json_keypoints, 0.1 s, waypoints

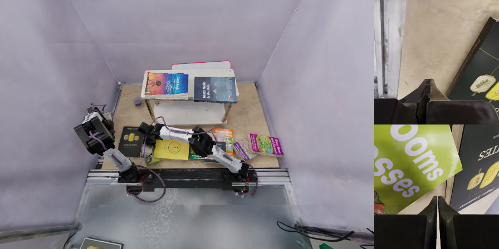R 239 272 23, 3 49 -87, 2 87 49, 0. L 252 492 33, 15 5 -99, 27 -96 0, 0. Camera -176 -3 952, 49 1 -87, 0 -100 -1
{"right": {"points": [235.6, 212.4, 127.8, 238.6, 263.0, 18.5, 238.9, 280.3, 28.4]}, "left": {"points": [233.4, 486.0, 151.5, 254.5, 482.1, 33.0, 249.2, 501.4, 33.1]}}

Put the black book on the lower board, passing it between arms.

{"right": {"points": [233.8, 212.1, 117.3, 236.7, 260.0, 6.8, 237.2, 277.6, 16.3]}, "left": {"points": [231.7, 482.4, 132.8, 251.5, 476.9, 14.2, 246.2, 496.8, 14.1]}}
